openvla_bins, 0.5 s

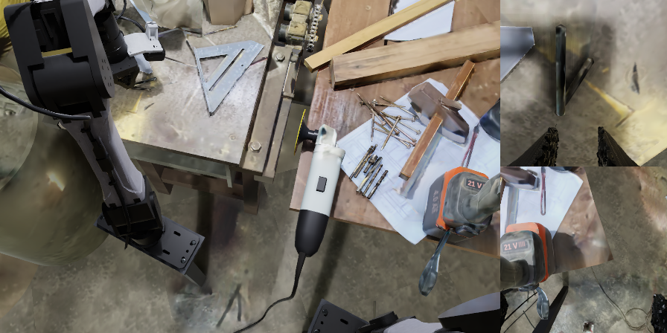R 480 57 515, 19 -4 98, 89 44 -15, 94. L -272 -191 897, 1 42 91, 44 81 -39, 29. Camera 801, 0 -37 -93

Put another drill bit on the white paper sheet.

128 128 128 128 128 128 255 129 128 128 129 128 128 80
